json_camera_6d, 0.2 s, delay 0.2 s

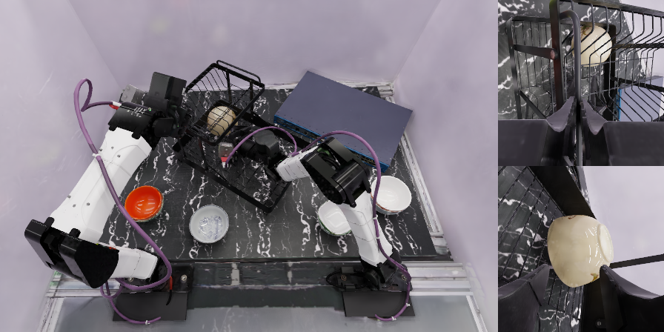R -68 -109 957, -83 -39 39, 15 -85 -51, 52. L -180 -121 740, -21 -26 94, 45 -88 -14, 6. Camera 850, -2 -51 -86
{"right": {"position": [-0.068, -0.109, 0.957], "rotation": [-0.531, 0.363, -0.766, 0.154, -0.847, -0.508], "gripper": 0.052}, "left": {"position": [-0.180, -0.121, 0.740], "rotation": [-0.870, -0.390, -0.302, 0.446, -0.883, -0.144], "gripper": 0.006}}

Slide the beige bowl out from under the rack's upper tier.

{"right": {"position": [-0.087, -0.119, 0.963], "rotation": [-0.499, 0.372, -0.783, 0.208, -0.825, -0.525], "gripper": 0.051}, "left": {"position": [-0.179, -0.105, 0.758], "rotation": [-0.862, -0.418, -0.285, 0.456, -0.887, -0.077], "gripper": 0.000}}
